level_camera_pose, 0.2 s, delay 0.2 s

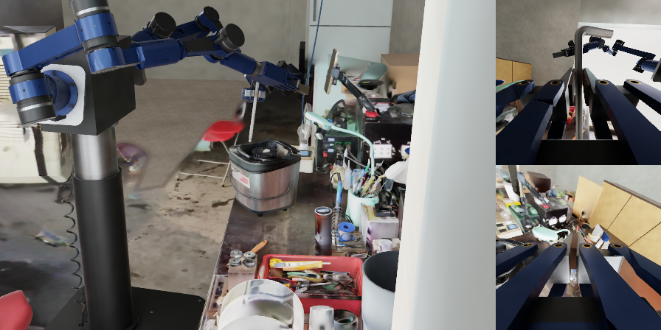R 161 455 1735, 77 44 47, 60 -25 -76, 0. L 28 540 2011, 6 -29 -95, -99 -12 -2, 10. Camera 969, 0 37 93, 100 0 0
R540614684577544547560475424000 L507635753506471405401488498010

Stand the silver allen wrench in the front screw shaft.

R540613684577544546560476424000 L502637762498474403400500503000
